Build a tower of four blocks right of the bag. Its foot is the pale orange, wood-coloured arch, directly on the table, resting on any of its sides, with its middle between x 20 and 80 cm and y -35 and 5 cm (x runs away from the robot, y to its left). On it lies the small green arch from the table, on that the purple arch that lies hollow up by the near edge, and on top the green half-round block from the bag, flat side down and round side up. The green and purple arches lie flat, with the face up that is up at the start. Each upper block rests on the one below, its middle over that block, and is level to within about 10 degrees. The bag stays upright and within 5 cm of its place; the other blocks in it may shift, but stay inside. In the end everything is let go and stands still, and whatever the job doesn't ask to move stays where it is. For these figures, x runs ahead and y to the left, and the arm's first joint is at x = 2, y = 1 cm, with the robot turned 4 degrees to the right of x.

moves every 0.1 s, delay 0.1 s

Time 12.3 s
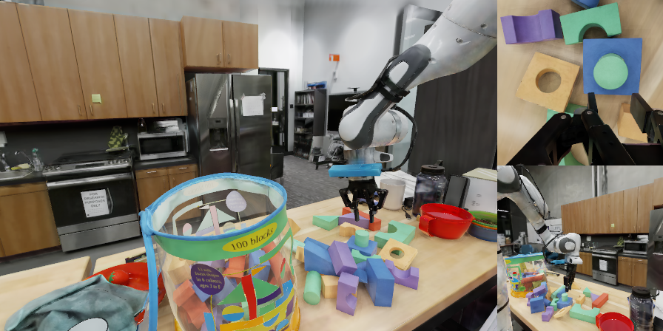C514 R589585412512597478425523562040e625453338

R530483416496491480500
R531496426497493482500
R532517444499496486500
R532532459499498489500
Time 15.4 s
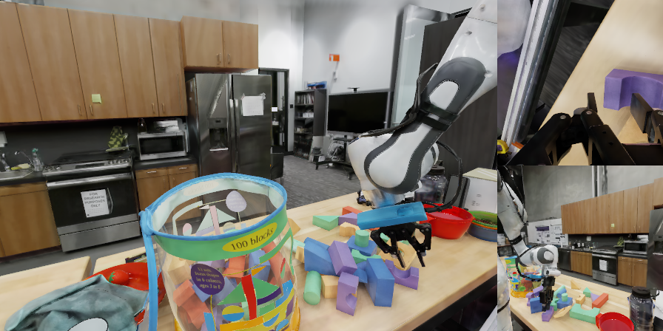C514 R604600381535591477425542552040e623453327

R509512492
R511508491
R513505491
R514503491
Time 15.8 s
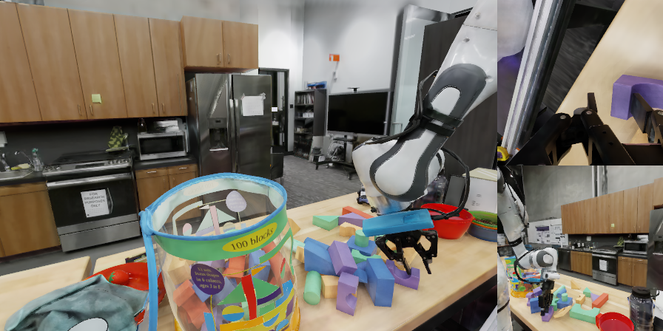C514 R606603379535590476426543552040e623452328

R513501491
R512502491
R510502491
R507503492
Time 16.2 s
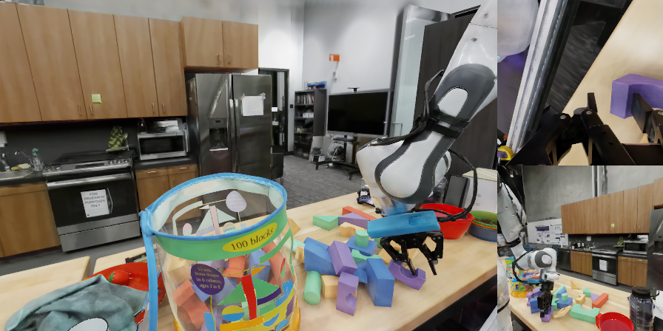C514 R609603378536590478426543553040e623453326

R503496494497500501500
R500490495497500502500
R496481498497500502500
R492472500497500503500
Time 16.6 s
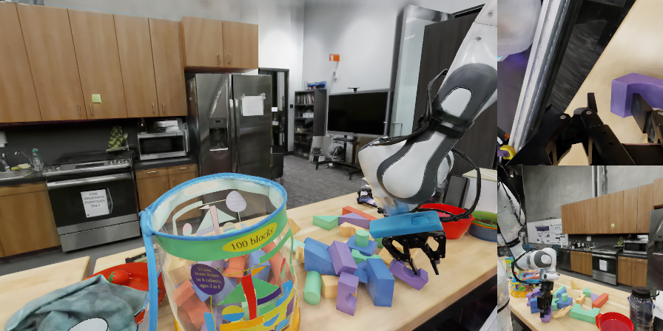C514 R610602378536590478427543553040e624453323

R480468508499499507540
R469466516500498512540
R459475524502497517540
R453484528502496520536
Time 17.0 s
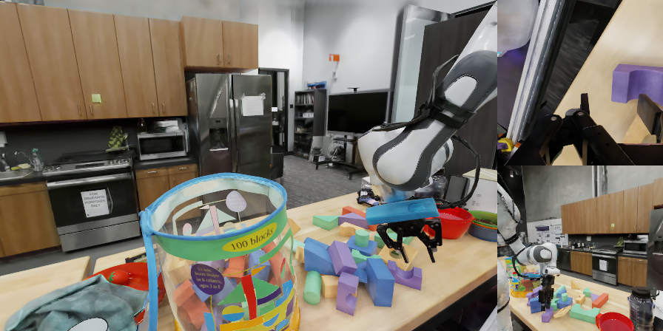C514 R604594383530594481423535553061e626453317

R449493532503495523527
R446499534504495524518
R449507532503495522510
R452514529502496520500
